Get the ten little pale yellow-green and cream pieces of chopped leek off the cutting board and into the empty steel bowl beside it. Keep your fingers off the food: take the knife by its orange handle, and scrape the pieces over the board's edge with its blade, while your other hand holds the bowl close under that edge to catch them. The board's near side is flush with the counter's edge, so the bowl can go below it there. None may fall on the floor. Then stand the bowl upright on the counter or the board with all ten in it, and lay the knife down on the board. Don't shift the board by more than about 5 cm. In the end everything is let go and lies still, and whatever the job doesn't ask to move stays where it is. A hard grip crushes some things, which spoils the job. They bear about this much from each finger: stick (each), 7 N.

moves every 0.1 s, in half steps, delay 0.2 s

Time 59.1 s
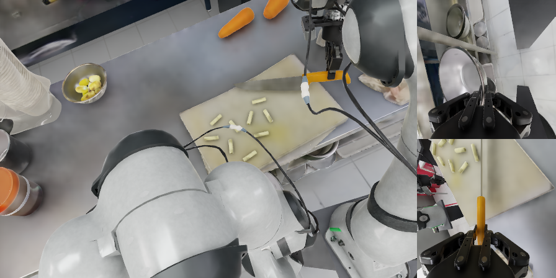C565 R566699378502588453510547588021e557571311 L503748270492589545517546412010e472580257

R505508483500494486490 L506470503497512500490
R506502470501496487490 L498486496496506502490
R506498459501496487490 L497498492496504502490
R504496443501496490490 L498504490496502502490
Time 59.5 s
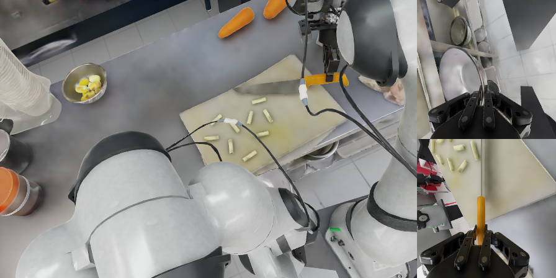C565 R565701377504587451509548587021e556572312 L506742273496589546510546412010e469576255

R503492431503496491490 L498504490
R501490424503496491490 L500504494
R501488418503496491490 L501504496
R500488417504498493490 L499502499
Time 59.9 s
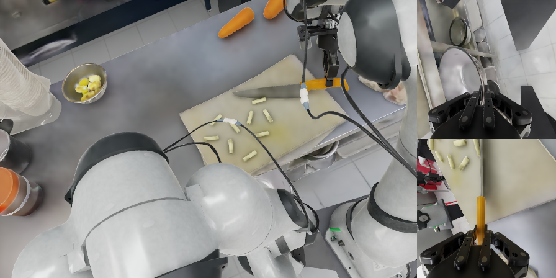C565 R565702373507587450509549587022e556571310 L505742272496589546509546412010e468575255

R498488418504498493490
R498488418504496493490
R498488418504496493490
R497488419506496494490
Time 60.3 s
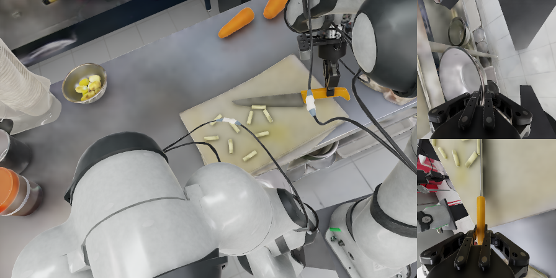C565 R564702364508586450510549586022e558567305 L505742272496589545508545411010e468575255

R497490422506496494490
R497490422506496494490
R497490422506496494490
R495490421506496494490
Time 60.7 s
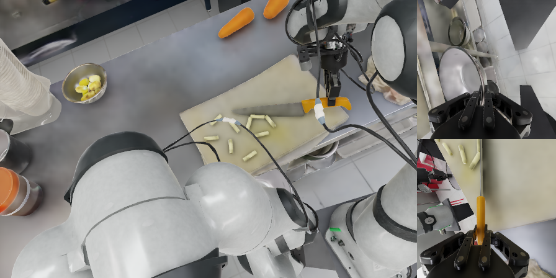C565 R564701355509586450510549586022e561564299 L505742272496589545508545411010e468575255

R495490421506496494490
R495492421506496494490
R494492422507496496490
R493492418507486496490
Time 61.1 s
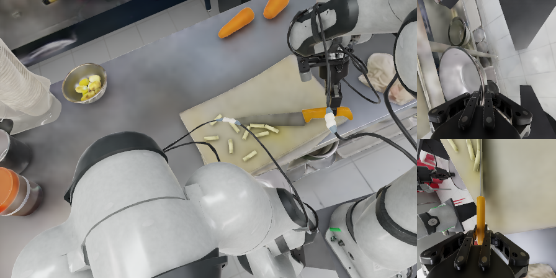C565 R563701348510586450511549586022e564561294 L505742272496589545508545411010e468575255

R490492415507478496490
R488492411506464497490
R488494408506454497490
R492494407507446498490
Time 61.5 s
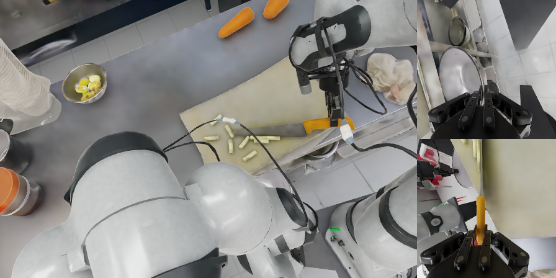C565 R562701337513586450506550587021e568559286 L505742272496589545508545411010e468575255

R495496407508442500490
R501478415507446501490
R505460422507450504490
R494442463507466504490 L500502497
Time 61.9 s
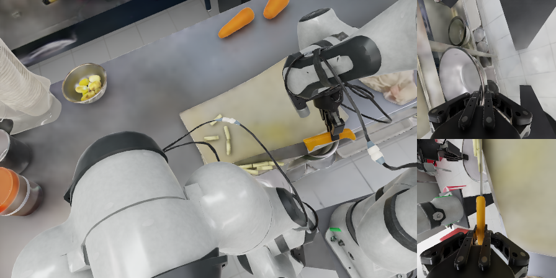C565 R561701326526585454487550586021e572557278 L505742272496589545509545411010e468575255

R482428499506478503490 L497502497499496501490
R476432519504486501490 L497502497
R470452543503490500490 L497502497500496500490
R460474556501494499490 L497500497500496500490
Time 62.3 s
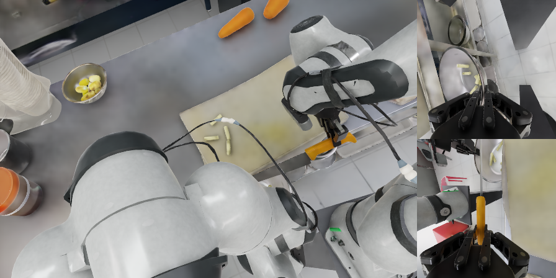C565 R559694322530587460475548584021e579556268 L505742272495589544509545411010e468575255

R450488566 L496500496500494500490
R459498549496498496490 L496500496
R456506555494500494490 L496500496
R452510559493500493490 L496500496501496499490
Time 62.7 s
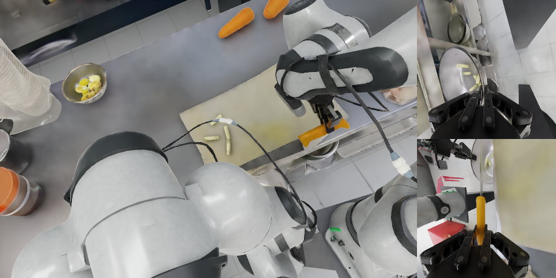C565 R554689330529589464473544586021e579556268 L504742271494590544511544411010e468575255

R445508569493500496490 L496500496501494499490
R454506553493500496490 L498500496501494499490
R453504558493500496490 L498498496501492499490
R452502559494500494490 L497498494503492497490
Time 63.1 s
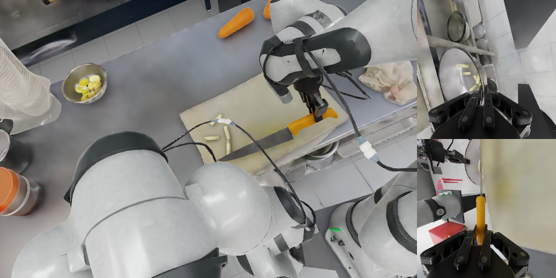C565 R547690340529588463475544586021e570557278 L503742271493590543512544411010e468575255

R445500566494502497490 L497498494503492497490
R454500550496500496490 L497498494503494497490
R452500553494500497490 L497498494503494497490
R450502558493500496490 L497498494501494499490
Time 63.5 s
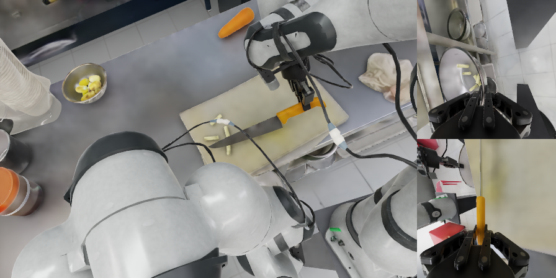C565 R541690350528588462477544586021e561559286 L503742271491590543515544411010e468575255

R445500566494502497490 L497496494501492499490
R456500552496500496490 L498496496501494499490
R455502556496502496490 L498496496503494497490
R452502559494502497490 L497496494504494498490
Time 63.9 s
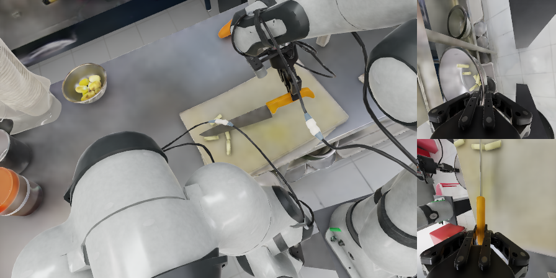C565 R535690358527588461478545587021e555562293 L502742270491590543517544412010e468575255

R446500568494502497490 L496496493504492498490
R457498553494502497490 L497496494504494498490
R459504555494502497490 L497496494504494498490
R463508550494502497490 L497494497504494498490
